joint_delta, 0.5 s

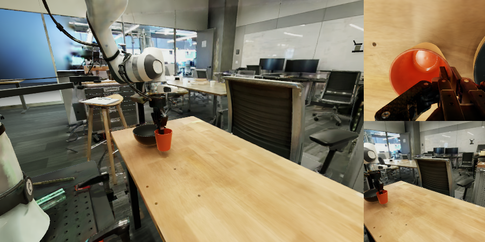R joints 12 15 15 -130 -18 141 41, 465 221 100, -1 -14 -99, -1 99 -14, 6. Camera 186 -418 395, 49 80 -33, 85 -52 0

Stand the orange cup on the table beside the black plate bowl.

R497495500495499504500494
